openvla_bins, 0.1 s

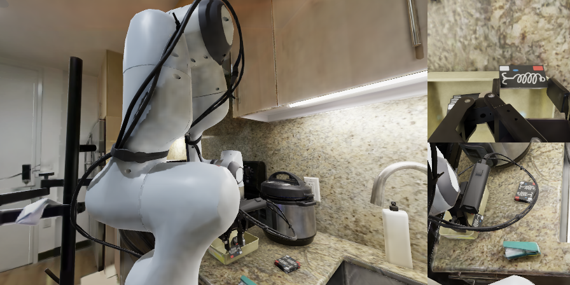R 74 376 633, 3 100 -5, -82 0 -57, 55. Camera 404, -4 -100 6

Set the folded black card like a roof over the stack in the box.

128 121 129 128 127 128 148
